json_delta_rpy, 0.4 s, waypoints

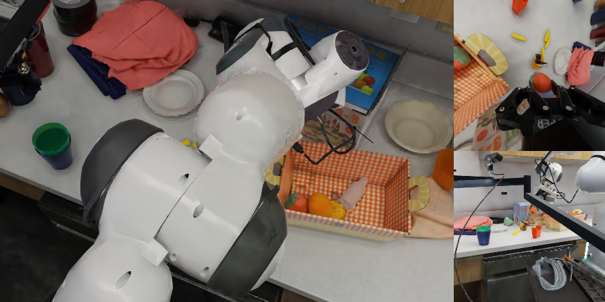R 647 189 141, 1 48 -88, 6 88 48, 49. Camera 66 -216 1060, 42 36 -84, 66 -76 0

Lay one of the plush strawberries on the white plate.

{"arm": {"position": {"x": 0.2, "y": 169.0, "z": -20.1}, "rotation": {"roll": -5.1, "pitch": -7.2, "yaw": -2.9}, "grip": 0.10}}
